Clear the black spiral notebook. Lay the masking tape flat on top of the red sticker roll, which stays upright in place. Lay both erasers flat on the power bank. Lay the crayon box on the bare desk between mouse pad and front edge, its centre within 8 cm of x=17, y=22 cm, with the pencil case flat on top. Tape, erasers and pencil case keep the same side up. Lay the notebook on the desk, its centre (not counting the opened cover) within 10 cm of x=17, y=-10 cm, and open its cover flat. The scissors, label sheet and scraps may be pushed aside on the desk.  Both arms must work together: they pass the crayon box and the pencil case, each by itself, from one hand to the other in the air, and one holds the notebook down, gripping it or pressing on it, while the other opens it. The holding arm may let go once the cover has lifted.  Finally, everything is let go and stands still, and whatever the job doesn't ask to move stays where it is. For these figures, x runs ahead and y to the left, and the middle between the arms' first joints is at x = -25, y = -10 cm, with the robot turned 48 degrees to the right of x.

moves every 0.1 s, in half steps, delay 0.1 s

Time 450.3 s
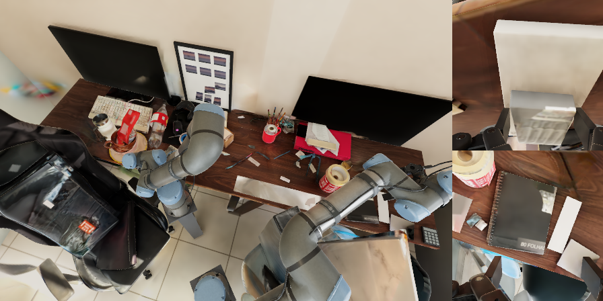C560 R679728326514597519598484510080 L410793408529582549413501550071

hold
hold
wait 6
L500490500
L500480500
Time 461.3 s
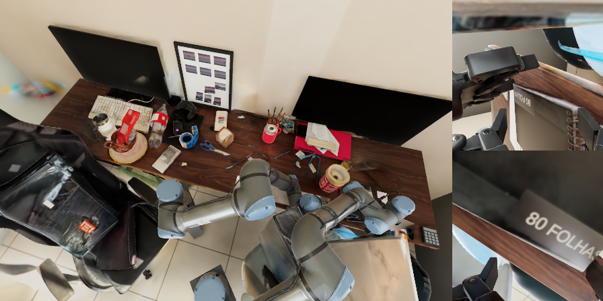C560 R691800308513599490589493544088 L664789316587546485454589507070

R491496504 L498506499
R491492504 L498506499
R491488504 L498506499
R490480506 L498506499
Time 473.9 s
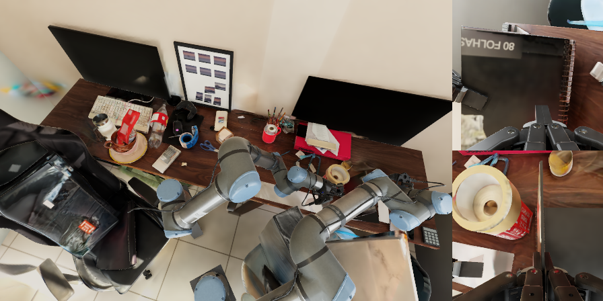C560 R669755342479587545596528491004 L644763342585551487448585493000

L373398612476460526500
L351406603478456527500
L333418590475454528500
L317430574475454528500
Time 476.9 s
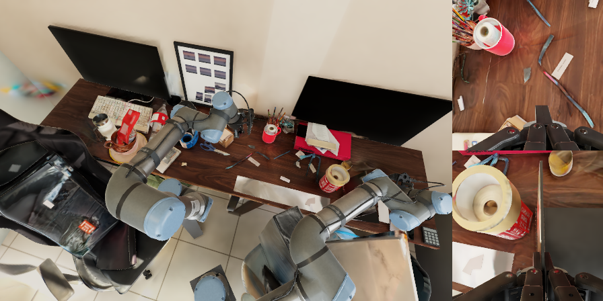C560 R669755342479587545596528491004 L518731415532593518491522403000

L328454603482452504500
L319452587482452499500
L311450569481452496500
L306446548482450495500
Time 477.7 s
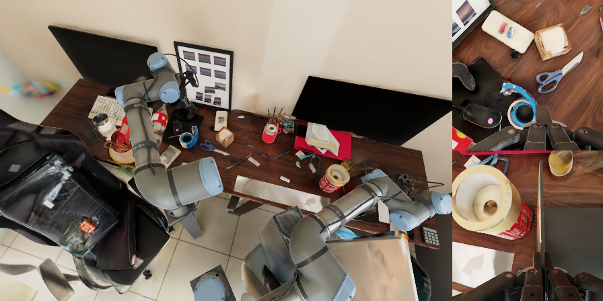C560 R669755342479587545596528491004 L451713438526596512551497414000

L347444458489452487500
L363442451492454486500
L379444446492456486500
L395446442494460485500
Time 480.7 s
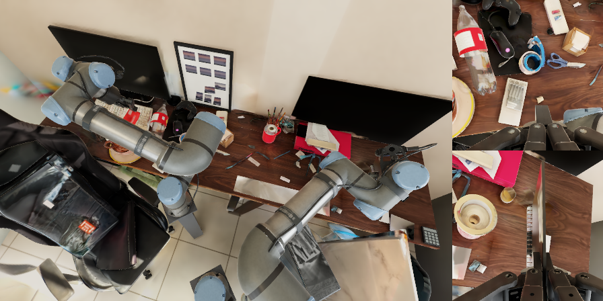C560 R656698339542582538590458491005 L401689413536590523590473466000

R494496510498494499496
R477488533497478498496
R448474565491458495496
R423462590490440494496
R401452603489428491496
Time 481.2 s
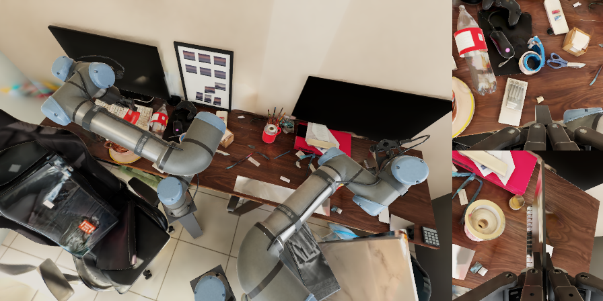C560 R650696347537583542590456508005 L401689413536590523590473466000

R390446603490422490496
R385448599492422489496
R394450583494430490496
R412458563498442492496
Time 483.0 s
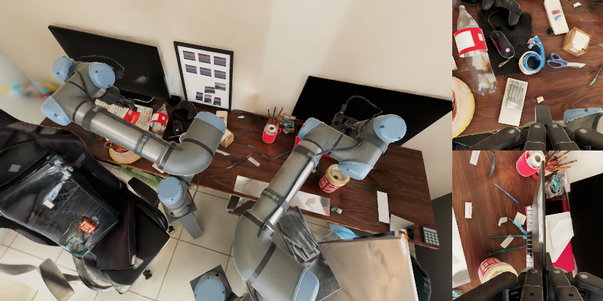C560 R609691377498588547537457582005 L401689413536590523590473466000

R392574529486432504496
R385574525487430507496
R387566522492430507496
R388562516494432510496
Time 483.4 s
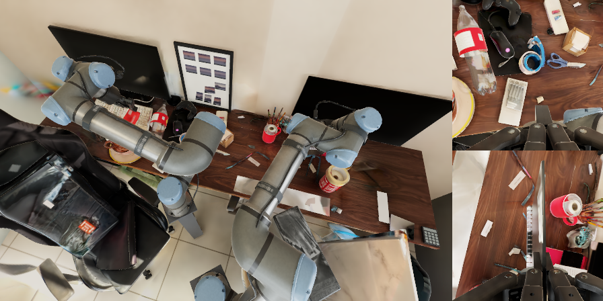C560 R589704382478591534499465594005 L401689413536590523590473466000

R396556511496438511496
R408546506499446511496
R423536503500456509496
R443526500500466509496
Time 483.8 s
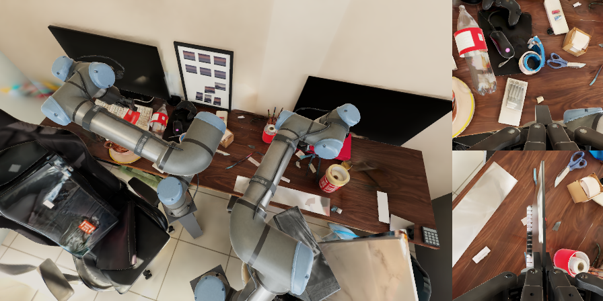C560 R571713384462590520466466588005 L401689413536590523590473466000

R463518500499480506496
R484508500499492502496
R495502502
hold
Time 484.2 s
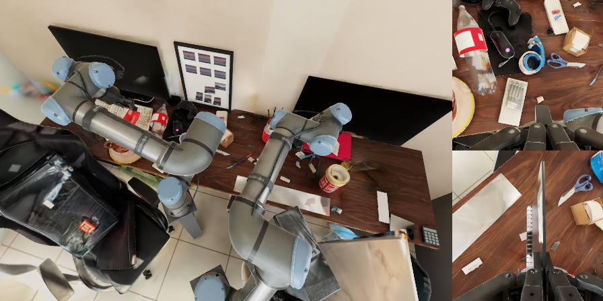C560 R565716384457589514456465583005 L401689413536590523590473466000

hold
hold
R494500499501496503496
R480506498500488504496
R460514498501476507496
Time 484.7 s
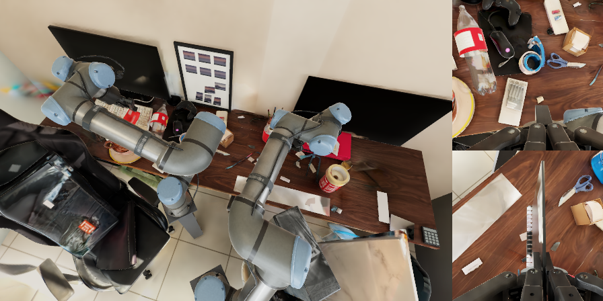C560 R564717384456589514455465582005 L401689413536590523590473466000

R438524500501466510496
R421528497504456514496
R409534495504450518496
R401534493506444522496
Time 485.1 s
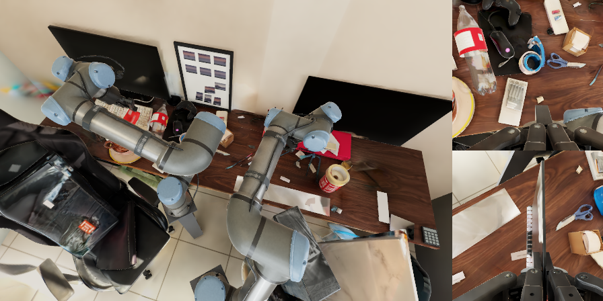C560 R552720383448585504440460570005 L401689413536590523590473466000

R396532490507444524496
R393528486509444528496
R395526483509446530496
R401522484510448531496
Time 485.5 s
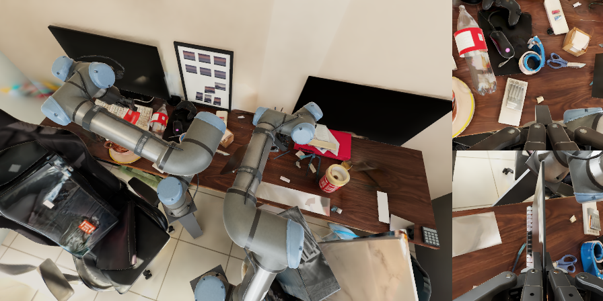C560 R533726381437576488427446543005 L401689413536590523590473466000

R411516483509454528496
R422512484510462526496
R434508486508470523496
R450508491505478519496
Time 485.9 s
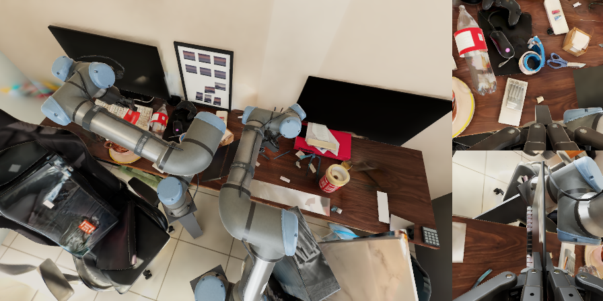C560 R518728378430566473429432518005 L401689413536590523590473466000

R469504494503486511496
R488502498502494505496
hold
hold
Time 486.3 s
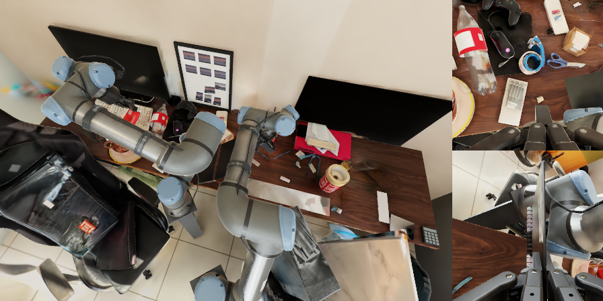C560 R512729377428562469433427511005 L401689413536590523590473466000

hold
hold
R494508506
R487516511
R482522515
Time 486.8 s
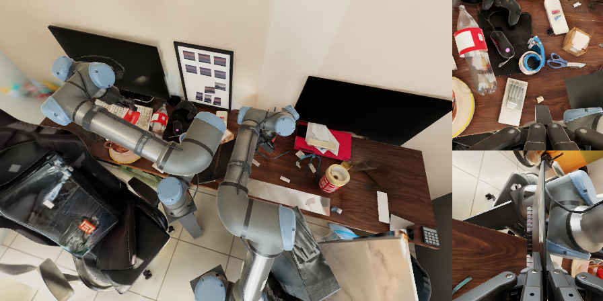C560 R512730377428561468433426511005 L401689413536590523590473466000

R482524513
R482524513
R480524512
R481524514
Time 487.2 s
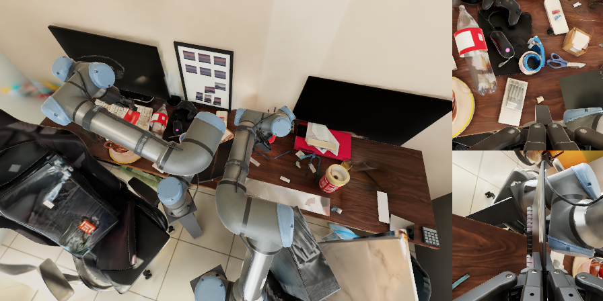C560 R509734380428561469433426511005 L401689413536590523590473466000

R482522513
R482522513
R482522513
R481524514
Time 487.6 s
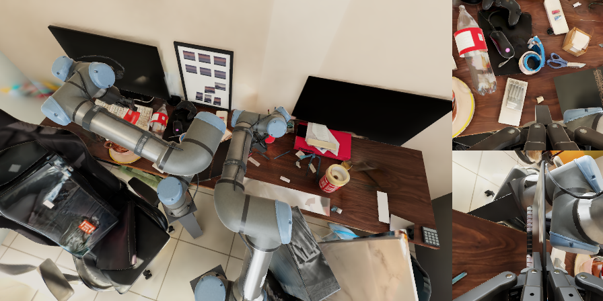C560 R505738382428561469433427511005 L401689413536590523590473466000

R482522513
R491522509
R499522506
R510522503
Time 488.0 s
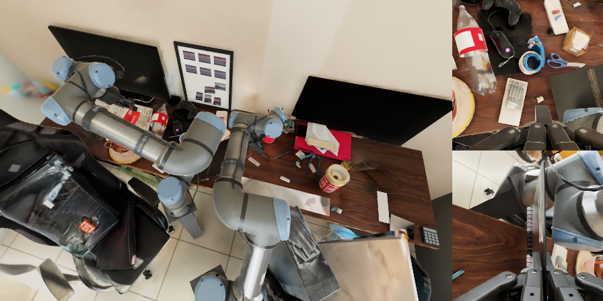C560 R503741384428561468433426511005 L401689413536590523590473466000

R517522498
R521522496
R521522496
R521524496
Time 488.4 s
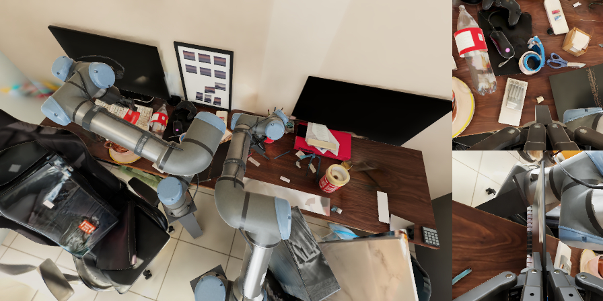C560 R506745384427561469433426511005 L401689413536590523590473466000

R521526496
R521528496
R521528496
R519528495
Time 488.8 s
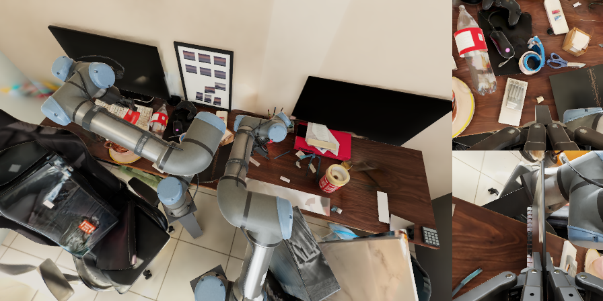C560 R509749384427561469433426511005 L401689413536590523590473466000

R518528496
R516528495
R515528497
R515528497
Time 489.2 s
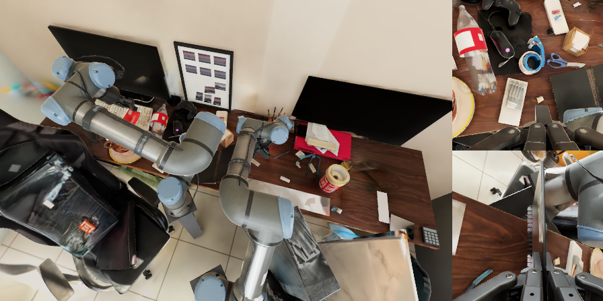C560 R513754383427561469433426511005 L401689413536590523590473466000

R515530497
R514532496
R512532495
R511532497
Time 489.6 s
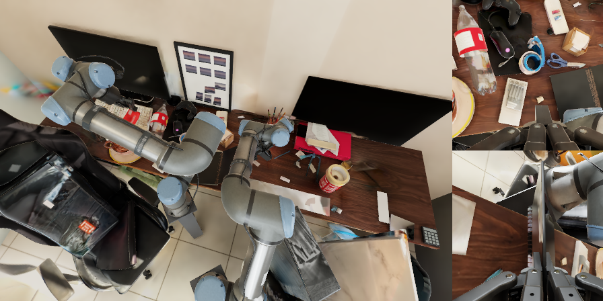C560 R515759383427561469433426511005 L401689413536590523590473466000

R511530497
R509530496
R508530498
R508532498
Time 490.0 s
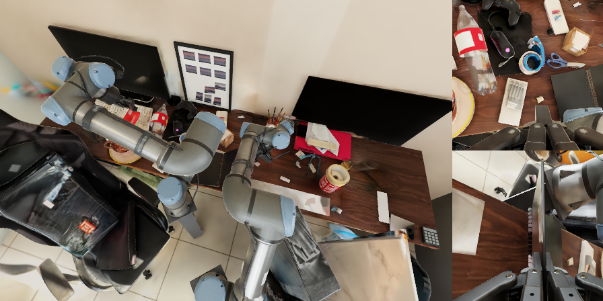C560 R517764383427561469433426511005 L401689413536590523590473466000

R508534498
R506532497
R504522497500500500536
R502510497500500500536
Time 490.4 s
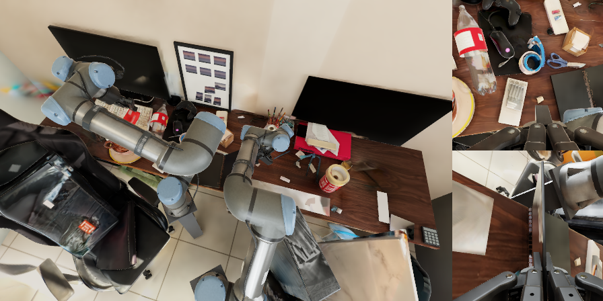C560 R518770383427561469433426511005 L401689413536590523590473466000

R501504498500500500536
R501502498500500500524
R500500500500500500512
hold
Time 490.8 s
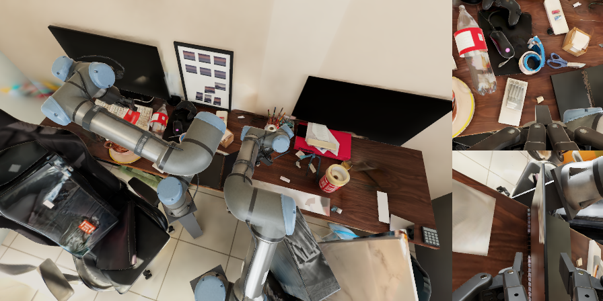C560 R518770382427561469433426511040 L401689413536590523590473466000

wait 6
R510508499499500497500
R518518496500500496500
R525524496499500493500
R524524495499500493500
R522524494499502490500
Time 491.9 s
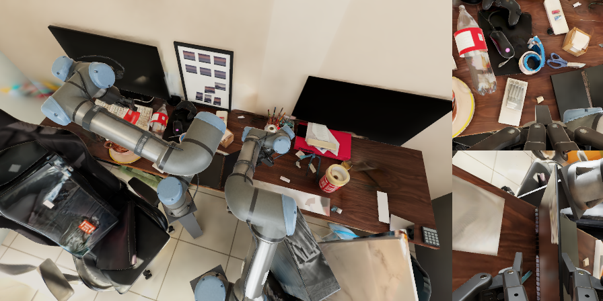C560 R521773382429563469431428511040 L401689413536590523590473466000

R522524494501502487500
R522524494502504480500
R524520495504506477500
R522522494504506472500
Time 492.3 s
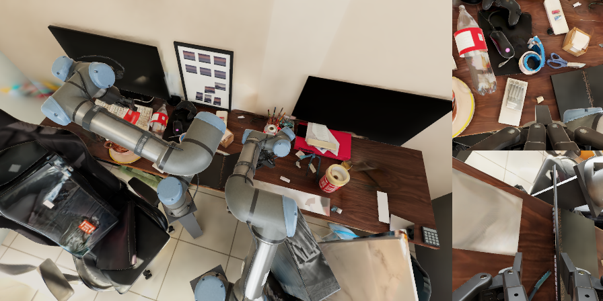C560 R525778381435570470425435512040 L401689413536590523590473466000

R520522493504506472500
R518524492504504472500
R517524494504506472500
R516526495504504472500
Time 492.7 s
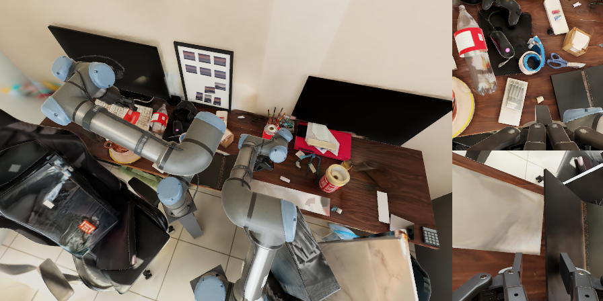C560 R529782379447581474415449514040 L401689413536590523590473466000

R515526494504504472500
R513526493506504473500
R510526494506504473500
R509526496506502473500
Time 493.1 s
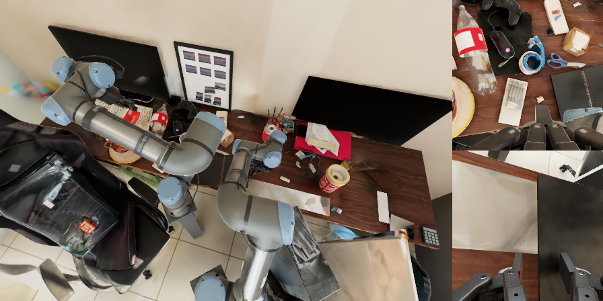C560 R531788378461590478408464515040 L401689413536590523590473466000

R509528496506502473500
R506524497505502475500
R505522496505502478500
R503502499502500488500 L500500500500500500540
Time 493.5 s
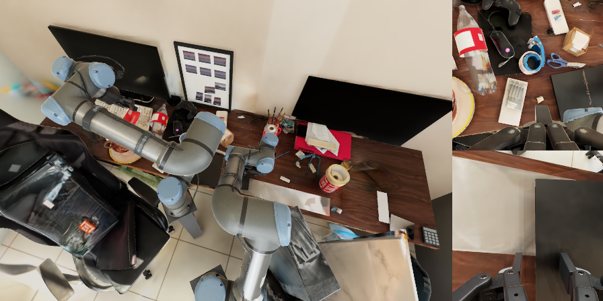C560 R533793377476595481403479515040 L401689413536590523590473466000

R500484500 L500500500500500500540
R501478503 L500500500500500500540
R501478503 L500500500500500500540
R501480503 L500500500500500500540
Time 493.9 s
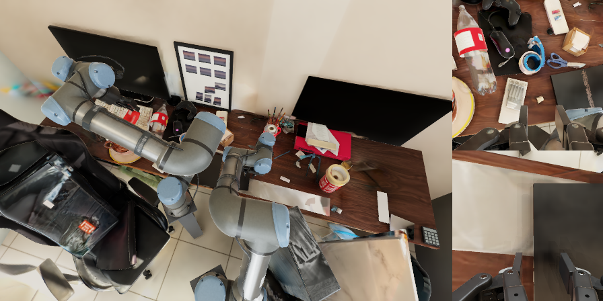C560 R533791377480596481403483515040 L401689413536590523590473466036

R501476503 L500500500500500500540
R501478503 L500500500500500500532
R501478503 L500500500500500500519
R499480502 L500500500500500500505
